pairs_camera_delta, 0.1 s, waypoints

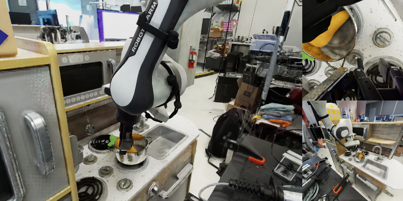R -90 151 587, -20 87 45, 17 49 -86, 28. Camera 552, 4 -93 -37

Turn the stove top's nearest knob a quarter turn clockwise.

position x=+9 y=+18 z=-19 rotation rx=+0.9 ry=-13.9 rz=-11.0 grip=-1
